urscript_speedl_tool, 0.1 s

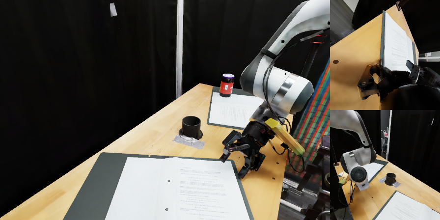R 201 434 384, -62 64 -45, -74 -67 6, 88. Camera 474, 0 50 87, 100 1 0

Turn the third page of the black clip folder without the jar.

speedl(in_tool([-0.007, -0.003, 0.002, -0.01, 0.00, -0.06]), a=5)
rq_move(13)
